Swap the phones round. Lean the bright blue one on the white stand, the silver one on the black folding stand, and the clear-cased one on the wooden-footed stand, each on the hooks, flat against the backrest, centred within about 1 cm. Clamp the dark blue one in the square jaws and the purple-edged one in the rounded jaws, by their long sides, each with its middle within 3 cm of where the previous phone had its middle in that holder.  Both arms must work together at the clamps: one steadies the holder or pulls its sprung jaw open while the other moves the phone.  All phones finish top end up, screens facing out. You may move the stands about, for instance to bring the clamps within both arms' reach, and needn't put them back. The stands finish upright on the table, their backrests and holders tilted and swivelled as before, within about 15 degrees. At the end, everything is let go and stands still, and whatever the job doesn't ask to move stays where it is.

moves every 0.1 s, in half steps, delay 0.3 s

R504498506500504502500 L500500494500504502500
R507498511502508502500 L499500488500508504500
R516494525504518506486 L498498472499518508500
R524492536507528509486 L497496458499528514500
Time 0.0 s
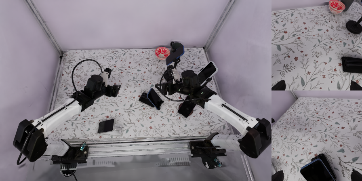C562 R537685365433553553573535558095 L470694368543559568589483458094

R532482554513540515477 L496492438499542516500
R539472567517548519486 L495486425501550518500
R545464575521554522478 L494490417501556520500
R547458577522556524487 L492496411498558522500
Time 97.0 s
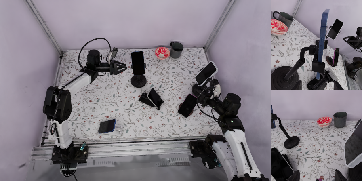C562 R590685357457529585590522538049 L488684391597518517524444421047

R549482512497524516500
R537480515499518514500
R531478518499516512500
R529474520501514510500
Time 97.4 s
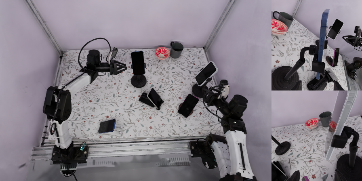C562 R600685358468530590593529524049 L488684391597518517524444421047

R525466520505512508500
R523460518508512505500
R523460518510510505500
R523460520510510503500
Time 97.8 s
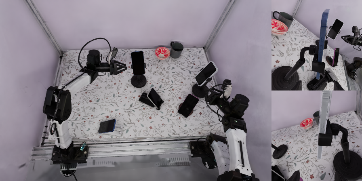C562 R604687359472532590592535516049 L488684391597518517524444421047

R527462522510512503500
R521464520508510503500
R515462517510508501500
R515462513510508501500
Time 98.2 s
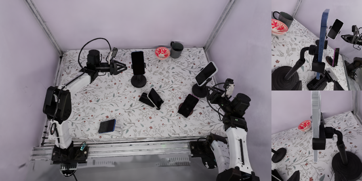C562 R606686361474532591592538513049 L488684391597518517524444421047

R513464511510508499500
R513466511510506499500
R513466511508506499500
R511470509508506499500
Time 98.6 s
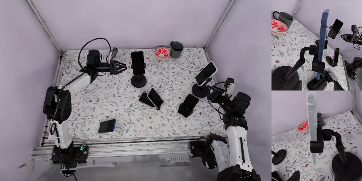C562 R606686362475531592591539512049 L488684391597518517524444421047

R508480507506504498500
R504494502
hold
hold
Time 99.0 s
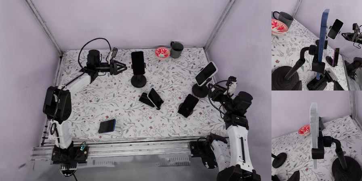C562 R608682363476528593591539512049 L488684391597518517524444421047

R500504498
R498504498
R498504498
R498504498
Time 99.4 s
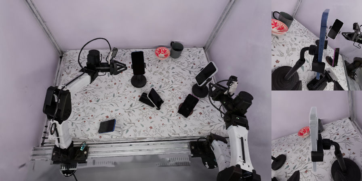C562 R608681363477527594592538511049 L488684391597518517524444421047

R498504498
R498504498
R498504498
R500504498
R500506500
R500506500
R500506500
R500506500
R500506500
R500506500
R500506500
R498508504
R495510510
R492512522496500502500
R492512530
R490508527
R492498528
R494490524508502501500
R492490524508502501500
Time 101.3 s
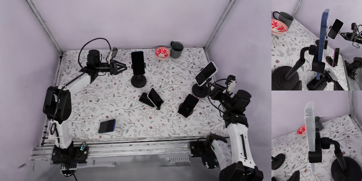C562 R608684365477530593591539510049 L488684391597518517524444421047

R492488522508502501500
R493490518506502500500
R493494518
R493494518
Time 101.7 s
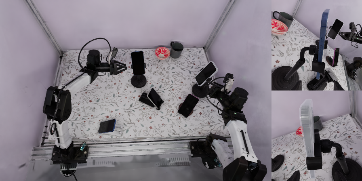C562 R607685368477530593591540510049 L488684391597518517524444421047

R495492514
R497490510506500498500
R498486506506500498500
R496484504506500498500
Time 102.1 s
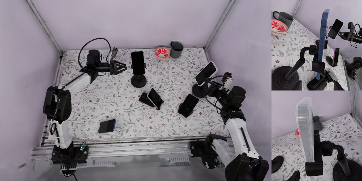C562 R606686370477531592591540509049 L488684391597518517524444421047

R496486504
R496486504
R496488504
R498488502
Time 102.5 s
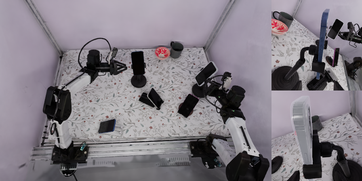C562 R606687371478531592591540508049 L488684391597518517524444421047

R498490502
R500494500
R500494500
R500496500
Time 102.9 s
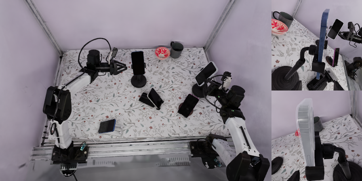C562 R606686372478530593591540509049 L488684391597518517524444421047

R500496500
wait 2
R500498500502500500460
R500498500502500500460
R500498500500500500464
R502500500500500500476
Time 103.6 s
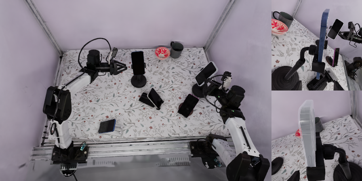C562 R606686372478530593591540509043 L488684391597518517524444421047

R502500500500500500476
R502500500500500500476
hold
hold
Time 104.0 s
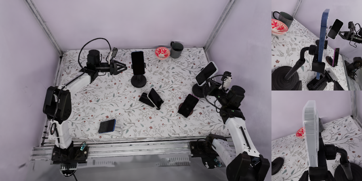C562 R605686372477529593591540510025 L488684391597518517524444421047

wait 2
R498488502502500500490 L493498491
R498476504506500500490 L487498481
R498452506512498499490 L473498456500498498500
R499426508518498497490 L463488431
R499422508518498497490 L464466439510498497500
R491402509524496496490 L462446441519498493500
R485382511530492494490 L460448439523498494500
R479364515536490495490 L453470423519498493500
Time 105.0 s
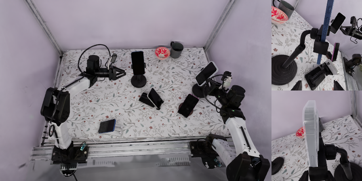C562 R605685372478530593591540509025 L486690384596522516526439425047

R463350515541484493490 L452474416519498493500
R465354518543484493490 L466468445519498493500
R455348519545480493490 L468466444521500493500
R451348517545478493490 L466470439521500493500
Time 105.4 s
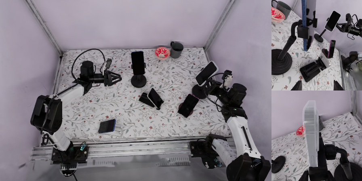C562 R605683371477534591591542508025 L480688373596520518526442423047

R457360515543480493490 L470480448514500495500
R443356512542474495490 L468478440519500493500
R433354509542470495490 L468474436521502491500
R443362510542474495490 L474484444517502493500
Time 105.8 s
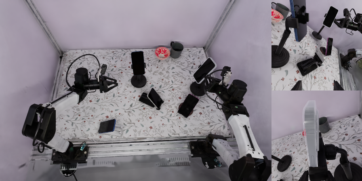C562 R600678372472532590590542513025 L476687365596518520527445421047

R431356507542468495490 L472480438517502493500
R428354503544466497490 L475478434521502493500
R442362504542472497490 L478488442514502495500
R432358499544468497490 L481488434517504493500
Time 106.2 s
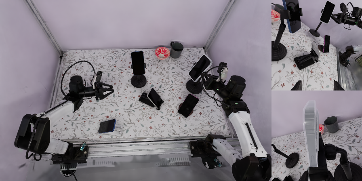C562 R592673373463532587588542522025 L471687355596515522527448419047

R428356495544466497490 L483486433519504493500
R440366498544472497490 L484494443512502495500
R428360491544468499490 L488492439514504495500
R423356485544464501490 L492490439517504493500
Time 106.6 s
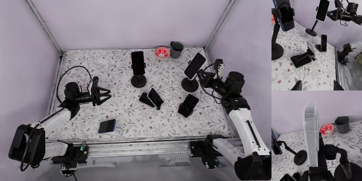C562 R585668373454532583585543531025 L468686346596512523526453416047

R437364487544470499490 L495500452510504495500
R435362485544468501490 L495500452508504495500
R431362479544466503490 L501494464508504495500
R418360472542462503490 L501500462506504496500
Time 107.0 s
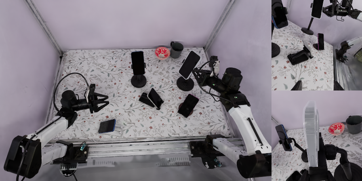C562 R576663373445532577581543540025 L466687337597509524525457413047

R430366475544466503490 L502498472506504496500
R434368471544466505490 L501496480504502496500
R432370467544466507490 L501496488
R420366464542462507490 L501498490
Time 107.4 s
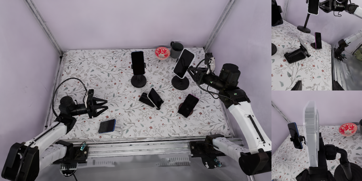C562 R567658371436532570576543549025 L465687332597507523524460411047

R432372467542466507490 L501496492
R436372465541466509490 L500496494
R437374461541466511490 L500498494
R423372456541462511490 L502498494
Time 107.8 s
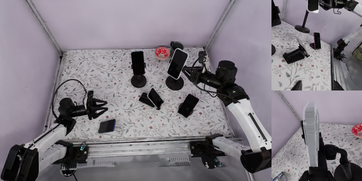C562 R558654367428532562569543558025 L465687330597506523523461411047

R433378461541466513490 L502498496
R437380459541466515490
R437380457541466515490
R423376452541462515490
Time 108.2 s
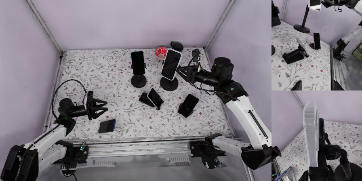C562 R550650364421532552561543566025 L465687330597505522523461411047

R433380457541466517490
R439382456539466519490
R439388456539466519490
R421386452539462519490
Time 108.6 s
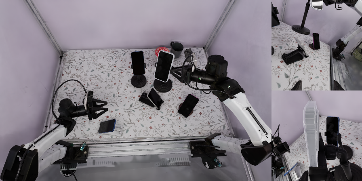C562 R541647360415532542553543573025 L466686329597505522522461411047

R415388450539460521490
R412396444538456523490
R414402444536454525490
R421404448536456525490
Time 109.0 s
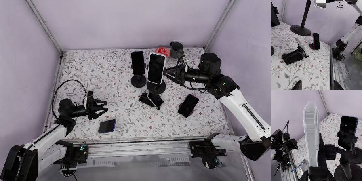C562 R531645356411532532544544579025 L466686329597505522522461411047

R417412450538454527490
R417420448538452529490
R425420449538454531490
R429432451538452533490
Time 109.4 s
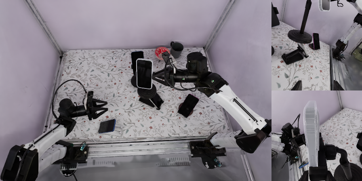C562 R519647350407533517531545584025 L466686329597505522522461411047

R433438453538450535490
R441440458539452537490
R449454458537452537490
R455470459535450537490
